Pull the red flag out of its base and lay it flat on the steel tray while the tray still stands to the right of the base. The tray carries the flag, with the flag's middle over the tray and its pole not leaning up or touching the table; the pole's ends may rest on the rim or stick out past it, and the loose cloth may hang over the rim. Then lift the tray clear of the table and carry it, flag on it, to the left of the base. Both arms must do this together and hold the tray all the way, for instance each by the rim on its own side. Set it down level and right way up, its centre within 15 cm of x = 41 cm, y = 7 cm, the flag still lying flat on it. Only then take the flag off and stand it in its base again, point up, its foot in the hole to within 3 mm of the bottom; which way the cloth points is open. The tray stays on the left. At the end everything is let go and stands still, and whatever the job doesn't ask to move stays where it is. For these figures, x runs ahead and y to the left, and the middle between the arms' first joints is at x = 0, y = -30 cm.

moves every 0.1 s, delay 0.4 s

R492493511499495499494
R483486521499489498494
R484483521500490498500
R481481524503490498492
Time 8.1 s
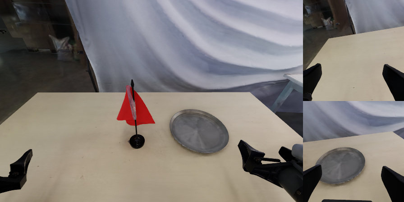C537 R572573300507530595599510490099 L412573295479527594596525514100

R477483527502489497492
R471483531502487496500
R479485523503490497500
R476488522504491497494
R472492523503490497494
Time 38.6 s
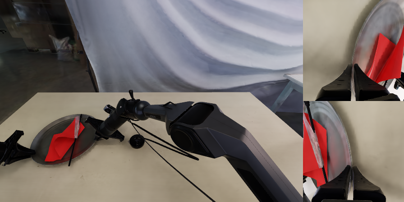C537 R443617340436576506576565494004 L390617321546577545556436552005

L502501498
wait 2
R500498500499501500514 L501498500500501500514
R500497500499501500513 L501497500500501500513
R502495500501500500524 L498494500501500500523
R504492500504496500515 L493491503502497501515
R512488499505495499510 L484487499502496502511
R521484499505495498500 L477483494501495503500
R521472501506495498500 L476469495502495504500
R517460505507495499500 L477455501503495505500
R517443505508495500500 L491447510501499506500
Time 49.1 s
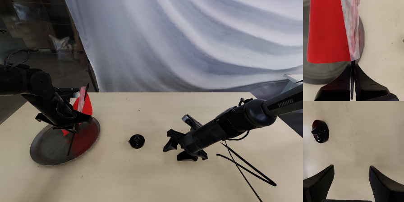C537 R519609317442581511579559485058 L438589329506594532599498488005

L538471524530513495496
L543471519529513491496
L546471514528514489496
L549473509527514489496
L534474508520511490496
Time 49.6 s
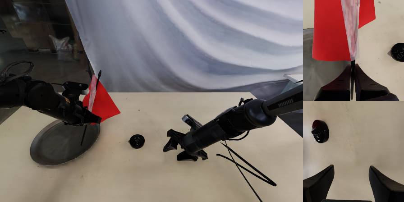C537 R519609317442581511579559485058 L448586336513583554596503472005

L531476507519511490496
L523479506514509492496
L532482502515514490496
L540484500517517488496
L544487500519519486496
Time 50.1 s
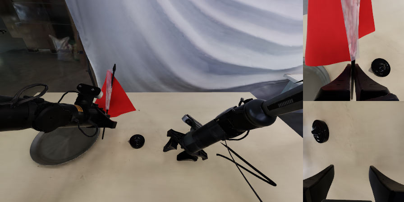C537 R519609317442581511579559485058 L462584338529566569592501460005

L544487500519520486496
L533484500516515489496
L529484499515514491496
L526485500514513491496
L525487500514513492496
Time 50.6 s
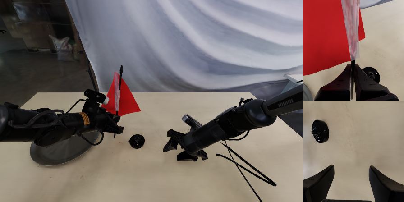C537 R519609317442581511579559485058 L473587338549551570583497444005

L522485499513512492496
L516482499511508494496
L513482500510506494496
L513483500510506494496
L514483500510507494496
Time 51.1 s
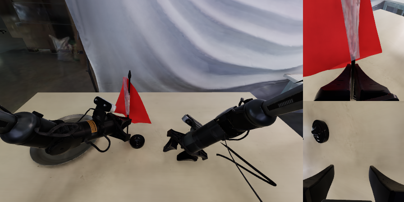C537 R519609317442581511579559485058 L482589338564539566573497431005

L514483500510508494496
L515482500510508494496
L513480501510506494496
L511478502510505495496
L509476503509503495496
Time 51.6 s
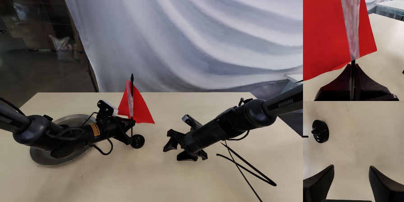C537 R519609317442581511579559485058 L485591337568535564569497428005

L508475504508503496496
L507475504508503496496
L507476504508502496496
L506479502507502496496
L504483501505501497496
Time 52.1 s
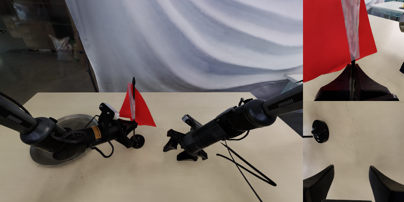C537 R519609317442581511579559485058 L486592337571533562566498425005

L502489501503501498496
L501494500
hold
hold
hold
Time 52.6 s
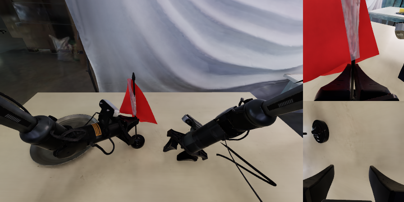C537 R519609317442581511579559485058 L488587338573527563565500424005

hold
hold
L499504501
L499507501
L499509501
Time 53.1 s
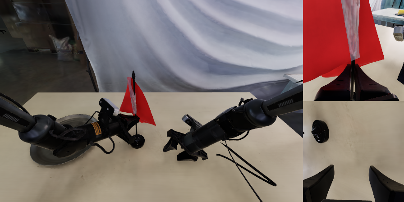C537 R519609317442581511579559485058 L488586338574526562564500424005

L499511501
L498512501
L498512501
L498510501
L498508501
L498507501
L498507501
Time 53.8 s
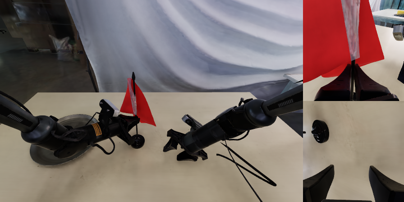C537 R519609317442581511579559485058 L489587338575525562564501423005

L498507501
L498506501
L498504501
L499502500
hold
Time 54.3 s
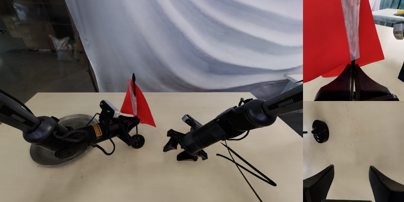C537 R519609317442581511579559485058 L488589338574526562564500423005

hold
hold
hold
L501502498
L502503497
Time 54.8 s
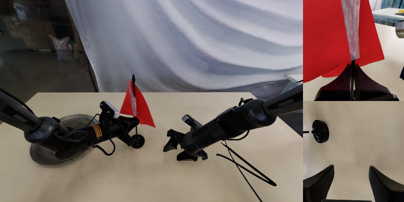C537 R519609317442581511579559485058 L488589338574526562565500424005

L502504497
L501504498
L501503498
L501503498
L501504498
L501504498
L501504498
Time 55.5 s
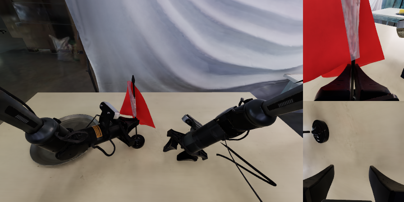C537 R519609317442581511579559485058 L488590338573526563565500424005

L501504498
L501503498
L501502498
L501502498
L501502498
